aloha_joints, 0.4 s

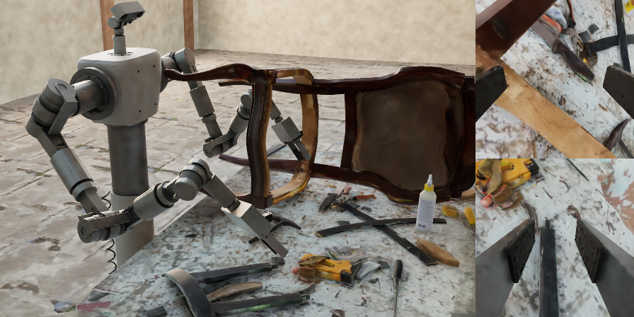R joints 144 -69 -88 -72 33 89 -50, 712 -420 163, 63 23 -74, 61 -74 29, 38. L joints -114 -93 118 -119 8 109 -61, 602 338 156, 60 -1 -80, 47 -81 36, 94. Camera 1027 -1615 874, -32 88 -34, 94 34 0
[-1.992, -1.618, 2.065, -2.080, 0.137, 1.897, -1.067, 1.00, 2.512, -1.203, -1.528, -1.250, 0.578, 1.554, -0.873, 0.40]

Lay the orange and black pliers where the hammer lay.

[-2.047, -1.641, 2.149, -1.815, 0.232, 1.756, -1.168, 1.00, 2.512, -1.203, -1.528, -1.250, 0.578, 1.554, -0.873, 0.40]
